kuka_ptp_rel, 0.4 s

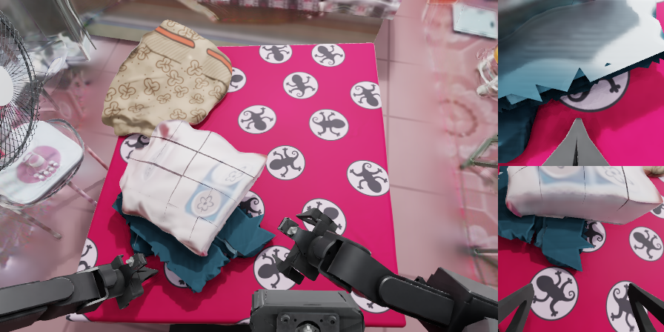R joints -20 33 60 -137 -21 -14 73, 267 -30 168, 47 51 -72, 83 -53 16, 95. L joints 47 -79 -113 111 43 -2 7, 208 289 29, 34 -60 -72, -86 -51 2, 0. Camera 85 44 849, 46 2 -89, 3 -100 -1

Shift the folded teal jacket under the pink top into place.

R: GRIP(94.5)
L: PTP_REL {A1 1.77, A2 -0.11, A3 1.06, A4 0.54, A5 1.55, A6 -1.38, A7 -1.34}
